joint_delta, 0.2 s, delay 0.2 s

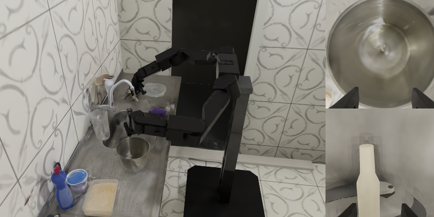R joints -79 19 111 -39 37 47 -30, 639 -279 68, 27 -9 -96, 63 77 10, 35. L joints 68 -62 -61 65 84 -60 -77, 477 416 252, 18 -32 -93, -87 -50 0, 43. Camera 161 1562 1226, 11 -82 -56, -99 -14 0

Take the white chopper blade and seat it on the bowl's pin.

R529480510554510472486501 L500500500500500500500502
